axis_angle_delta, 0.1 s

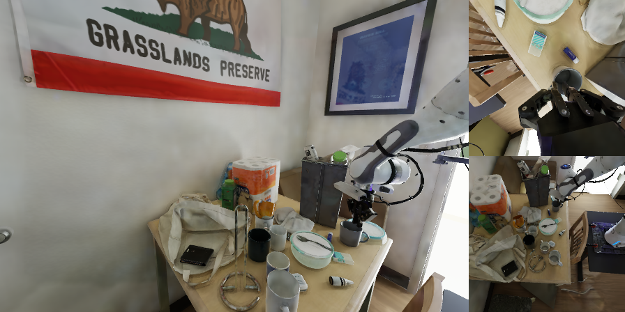R 475 -281 125, 2 1 -100, 87 -50 2, 21. Camera 262 582 563, 77 -60 -20, -61 -79 2

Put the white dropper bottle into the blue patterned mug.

position: -1.0 1.3 2.2; rotation: 0.39 0.74 -0.54 1.5; gripper: 2.1
